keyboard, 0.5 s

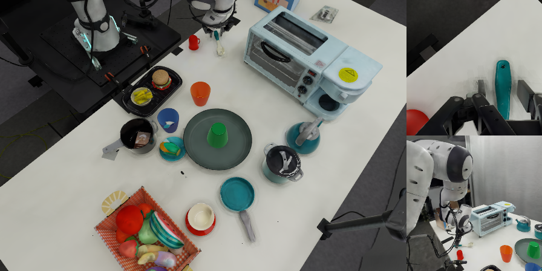R 64 864 969, -5 94 34, 99 0 16, 44. Camera 880, 1 89 45, 100 -1 0

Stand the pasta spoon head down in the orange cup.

> a1 x40
